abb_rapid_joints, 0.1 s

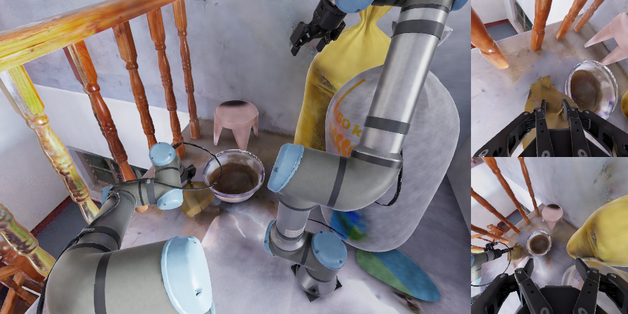R joints 46 -100 42 -50 -69 -43, 373 -354 722, 48 3 -88, 3 -100 -2, 87. L joints -98 -81 -125 -40 82 -26, 459 65 218, 40 -21 -89, 21 -93 31, 39. Camera -278 136 997, 69 -28 -67, -37 -93 0
T_ROB_R: MoveAbsJ [45.7,-100.5,41.7,-49.6,-69.4,-42.8], vmax, fine, tool0;
T_ROB_R: g_MoveTo 87.3;
T_ROB_L: MoveAbsJ [-98.2,-81.4,-124.9,-39.6,81.8,-26.4], vmax, fine, tool0;
T_ROB_L: g_MoveTo 39.1;

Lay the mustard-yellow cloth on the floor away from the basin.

T_ROB_R: g_MoveTo 87.4;
T_ROB_L: MoveAbsJ [-95.3,-79.9,-126.7,-40.2,79.8,-21.6], vmax, fine, tool0;
T_ROB_L: g_MoveTo 1.7;
